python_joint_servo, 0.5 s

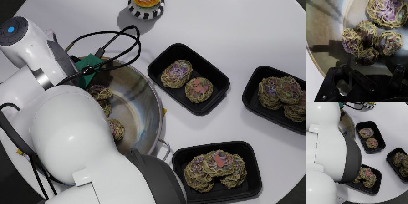R joints -8 58 0 -72 -17 130 -21, 735 -154 35, -2 -24 -97, -42 88 -21, 88. Camera 141 -13 1105, 40 -25 -88, -53 -85 0
arm.servo_j([-0.147, 1.004, 0.003, -1.262, -0.302, 2.261, -0.370])
arm.gripper.move(0.088)

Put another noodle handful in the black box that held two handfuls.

arm.servo_j([-0.149, 1.029, 0.000, -1.247, -0.304, 2.274, -0.374])
